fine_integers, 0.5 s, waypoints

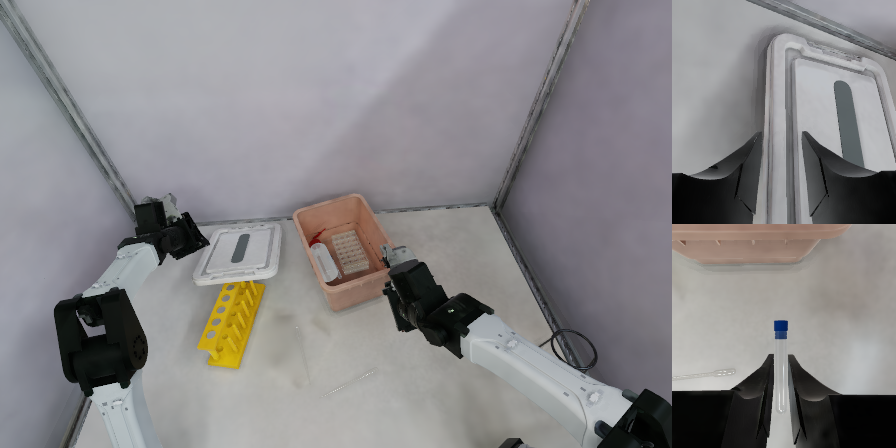R 309 -161 148, 68 13 -72, 26 -96 7, 12. L 583 346 107, 76 -9 -64, 18 -92 35, 35. Camera -76 -19 853, 68 -2 -73, -6 -100 -3
30908,-16137,14811,-28600,-4181,-11569,1185,58255,34626,10747,26027,4505,11841,3516

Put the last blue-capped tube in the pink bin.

45976,-11288,21925,-28604,-5352,-12969,0,58251,34630,10775,26014,4475,11843,3461
